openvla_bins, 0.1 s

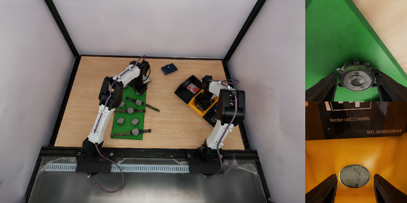R 311 35 1095, -4 50 86, 68 64 -35, 48. L -93 -67 1136, -4 51 86, 73 60 -32, 52. Camera 972, 3 -50 -87

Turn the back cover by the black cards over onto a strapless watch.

127 128 129 127 129 129 89 128 128 128 128 128 128 177
